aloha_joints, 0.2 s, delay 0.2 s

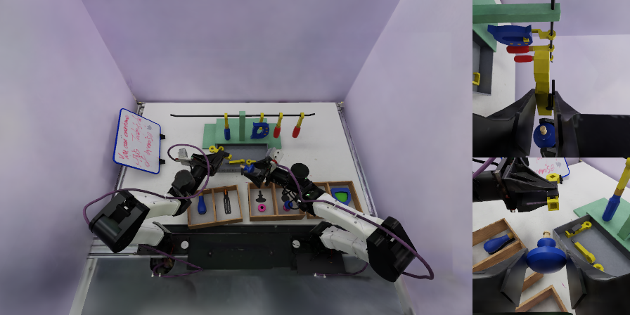R joints 37 59 24 31 -24 1, 235 -40 203, 49 87 -6, 87 -49 -5, 46. L joints -36 78 16 65 -7 -90, 301 71 204, 87 -48 6, -6 2 100, 21. Camera -165 7 950, 52 1 -86, 0 -100 -1
[-0.620, 1.365, 0.283, 1.143, -0.121, -1.565, 0.23, 0.642, 1.034, 0.422, 0.544, -0.413, 0.019, 0.52]

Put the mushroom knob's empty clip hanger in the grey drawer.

[-0.482, 1.376, 0.421, 0.882, 0.242, -1.238, 0.00, 0.781, 0.971, 0.638, -0.060, -0.100, 0.143, 0.00]
